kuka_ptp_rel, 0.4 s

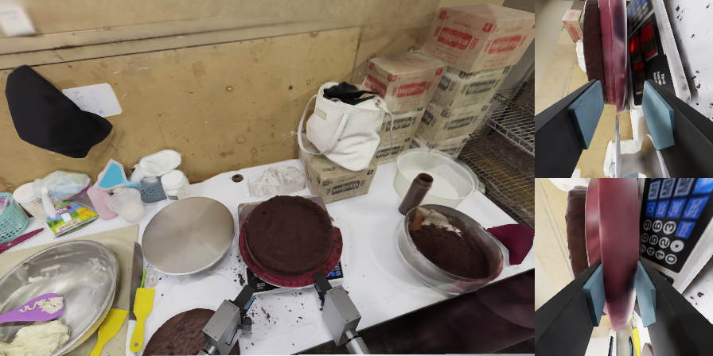R joints 93 -92 30 55 64 45 -140, 395 -140 111, 93 35 -8, -7 -4 -100, 25. L joints -80 -90 150 -52 140 49 -54, 353 62 109, 85 -51 -10, -9 4 -100, 37. Torso joints 166. Base. Camera 73 3 837, 72 0 -70, 0 -100 -1

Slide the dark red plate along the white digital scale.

R: GRIP(16.9)
L: PTP_REL {A1 -1.69, A2 -3.04, A3 -3.56, A4 2.75, A5 3.73, A6 -2.21, A7 -2.15}
L: GRIP(36.1)
